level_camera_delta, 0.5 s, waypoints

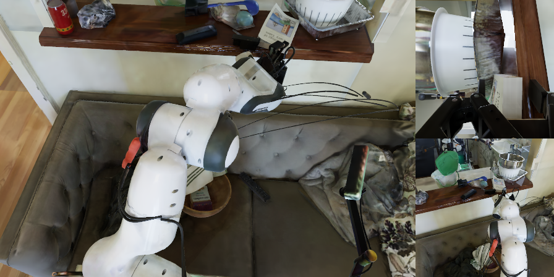R 281 755 910, 67 0 74, 0 100 0, 55. Camera 775, 0 83 56, 100 0 0

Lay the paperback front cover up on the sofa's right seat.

R499500500500500500445
